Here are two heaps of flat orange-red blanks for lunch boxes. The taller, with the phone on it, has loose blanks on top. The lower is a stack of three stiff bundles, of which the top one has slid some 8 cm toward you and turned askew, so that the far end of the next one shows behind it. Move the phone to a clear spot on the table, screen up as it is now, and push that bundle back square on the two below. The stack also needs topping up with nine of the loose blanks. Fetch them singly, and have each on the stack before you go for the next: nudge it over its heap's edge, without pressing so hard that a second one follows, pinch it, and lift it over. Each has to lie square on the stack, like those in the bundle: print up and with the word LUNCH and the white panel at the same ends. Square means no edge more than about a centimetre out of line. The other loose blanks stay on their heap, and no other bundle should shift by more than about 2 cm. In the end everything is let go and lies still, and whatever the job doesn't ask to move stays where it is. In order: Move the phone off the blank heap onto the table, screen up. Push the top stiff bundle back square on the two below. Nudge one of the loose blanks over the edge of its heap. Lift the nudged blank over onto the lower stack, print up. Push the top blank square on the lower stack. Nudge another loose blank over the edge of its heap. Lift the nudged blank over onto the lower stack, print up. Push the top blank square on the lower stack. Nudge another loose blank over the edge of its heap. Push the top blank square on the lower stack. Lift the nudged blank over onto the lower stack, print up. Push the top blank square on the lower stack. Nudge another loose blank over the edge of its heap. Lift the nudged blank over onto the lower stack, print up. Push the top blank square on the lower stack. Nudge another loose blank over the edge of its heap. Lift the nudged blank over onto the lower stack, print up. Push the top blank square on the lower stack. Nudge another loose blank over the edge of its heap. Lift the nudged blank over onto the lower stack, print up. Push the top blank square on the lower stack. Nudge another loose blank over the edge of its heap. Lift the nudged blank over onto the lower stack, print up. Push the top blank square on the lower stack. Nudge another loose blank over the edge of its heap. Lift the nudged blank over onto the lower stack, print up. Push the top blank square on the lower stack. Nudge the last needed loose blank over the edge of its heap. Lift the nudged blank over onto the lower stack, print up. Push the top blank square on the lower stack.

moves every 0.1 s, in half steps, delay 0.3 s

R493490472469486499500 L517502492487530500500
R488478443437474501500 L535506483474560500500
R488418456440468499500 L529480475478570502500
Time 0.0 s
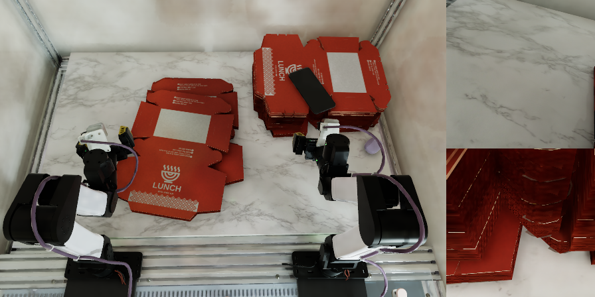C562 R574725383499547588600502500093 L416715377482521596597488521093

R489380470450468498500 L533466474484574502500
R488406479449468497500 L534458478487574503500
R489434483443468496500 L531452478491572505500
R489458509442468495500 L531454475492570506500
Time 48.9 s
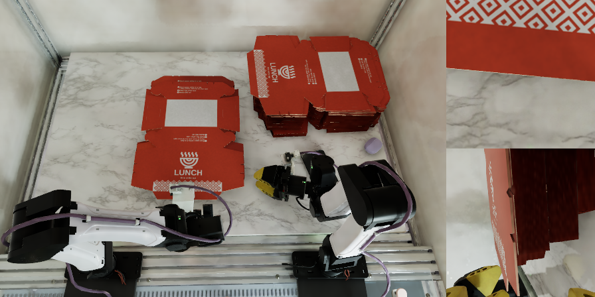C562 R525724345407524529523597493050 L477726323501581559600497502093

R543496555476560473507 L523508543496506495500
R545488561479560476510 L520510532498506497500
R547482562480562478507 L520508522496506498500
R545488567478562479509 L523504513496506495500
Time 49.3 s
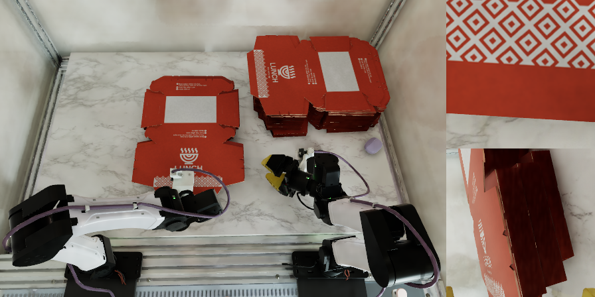C562 R532722352424538553531592478063 L476727330501584554600499501093

R542492569475564479506 L523504507496506495500
R537492570475564481507 L522504505497504492500
R537492570476564483505 L522504505497502492500
R538492567475562484507 L522504505497502492500
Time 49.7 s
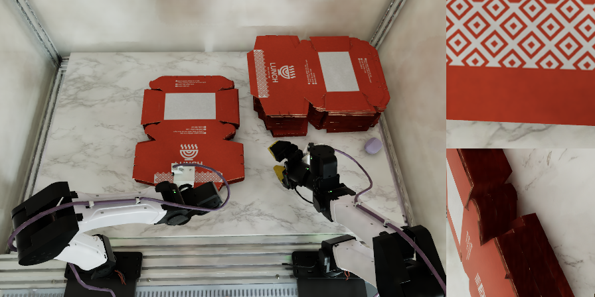C562 R538719360446551566532586460075 L475728333499584554600501499093

R536490566474562487505 L521504507497502492500
R534488565474562490507 L519504505498502494500
R531488562474560490505 L515500506501500494500
R527488563478554492506 L511498504
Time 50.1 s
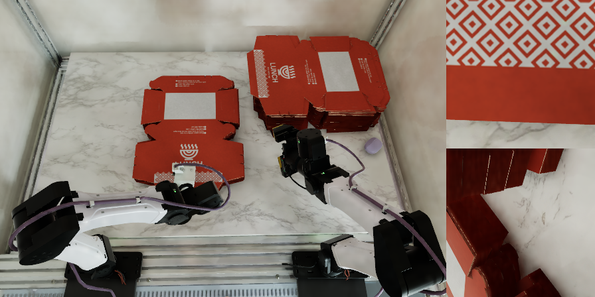C562 R543718370470564571525577441083 L476728333500585553600501499093

R522486564481550495500 L508496504
R517488563489534496500 L505496503
R514490563495522497500 L504496505
R511496550498512497500 L504496505
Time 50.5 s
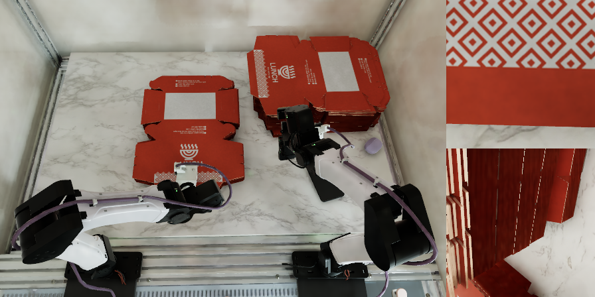C562 R546714381491572569509569428091 L477729333502586552600499498093

R515498544499508496500 L504496505
R512498531500506497500 L504496505
R505496522 L502496503
R501498517 L502496503
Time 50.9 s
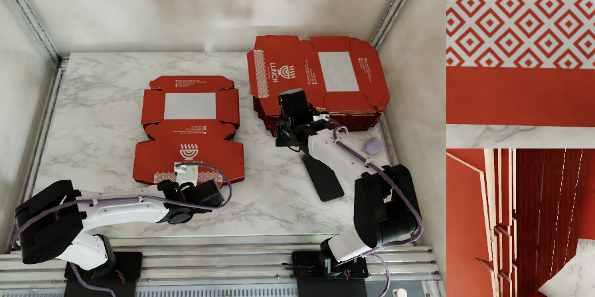C562 R547713389498575567502567425092 L478729333502586552600499498093

R498496517 L502496503
R498496517 L501496504
R498496517 L501498504
R500498513 L500498503
R502500509 L502498503
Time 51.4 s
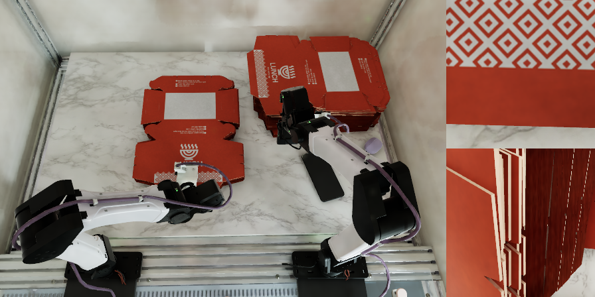C562 R549713391499575566501566425092 L478729334502586552600499498093

R502500503 L502498503
L501498504
L500498503
hold
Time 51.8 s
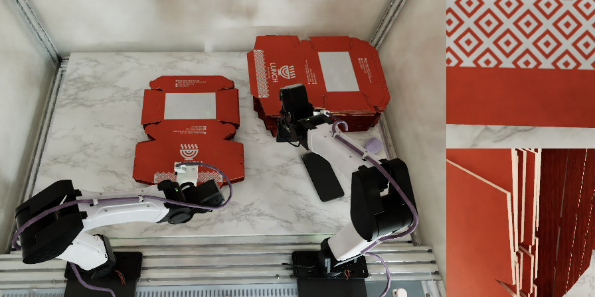C562 R548713392500575566501566425092 L478729334502586552600499498093

hold
hold
R496500514503498500500 L483496478505496503500
R494500528506498501500 L467492455511490507500
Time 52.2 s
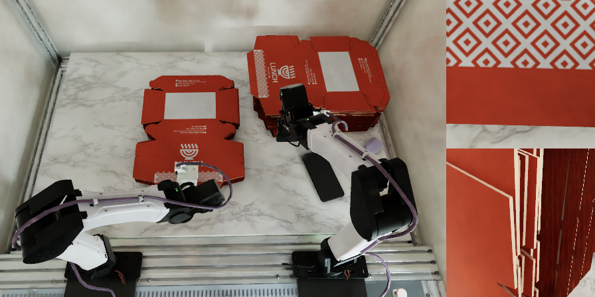C562 R549713392500575567501567425092 L478729334503585552600498498093

R494504535507498502500 L460486430522488505500
R497504538507498502500 L448486408525486506500
R500516523504498502500 L456500389520494510500
R499526508503498500500 L468510382517502515500
R492516493506496501500 L461516421509498518500
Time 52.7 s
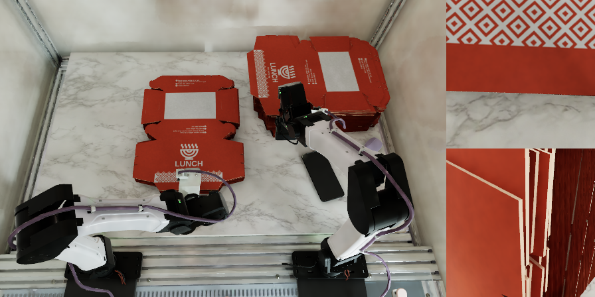C562 R548715395501575566501566425092 L482725329506578562600493498093

R490510480506496501500 L450516463503492520500
R490512465504496499500 L440510499499486518500
R491504459504496499500 L443510502497490522500
R490496452506496501500 L446512499496494524500
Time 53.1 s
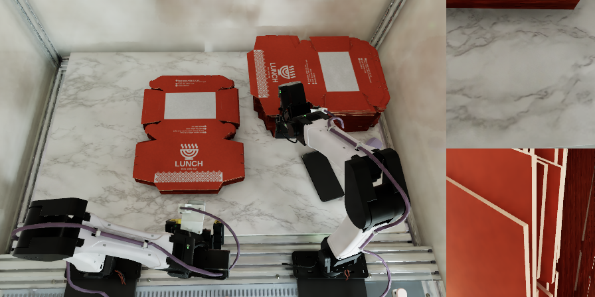C562 R549717396501574567500567426092 L486724312513571569599489492093

R491498446 L448512498494496525500
R495500445 L450514498494498525500
R495500445 L458512498495500522500
R498504443500500500500 L463512496494500518500
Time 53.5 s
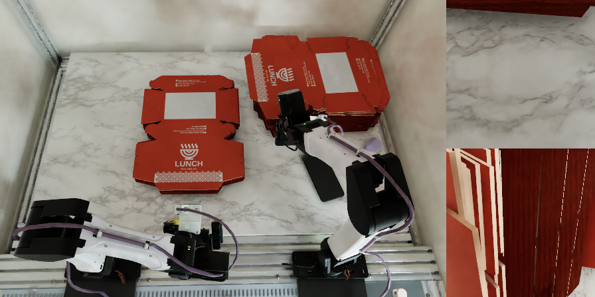C562 R549719391502574567502567426092 L484724312511570571599489496093

R499510440497500500500 L471512495496500514500
R495472458504498502500 L479510496496500511500
R491436476510498503500 L485508497498500507500
R486424496532496508500 L492504499
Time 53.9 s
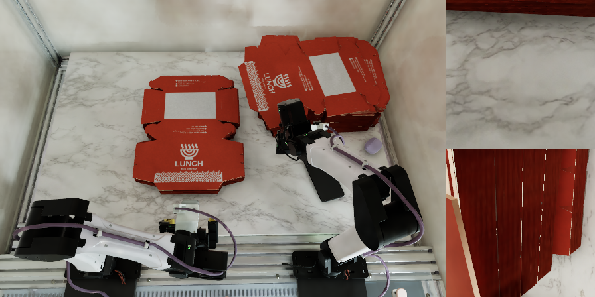C562 R549719385502574567502567426092 L481724312506571570600495497093

R481426508551494513500 L497502500
R473438511562494517500
R468446508565492518500
R460448514568488518500
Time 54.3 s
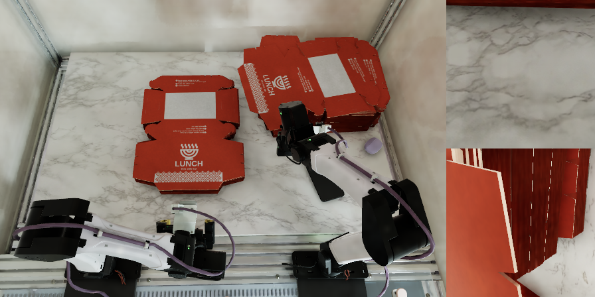C562 R548713382501571570502570429092 L478725312503572569600499497093

R458444515570488518500
R464438513573488521488
R467440510571488523488
R471450505565486520479
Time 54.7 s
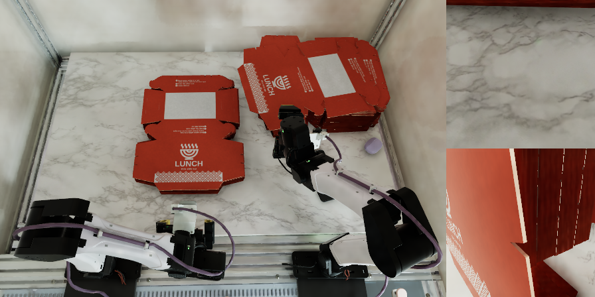C562 R545710382494550586498586450092 L478725312503572569600499497093

R470454501562484520485
R472476499544486514479
R472500497529486508486
R475488494522488505493
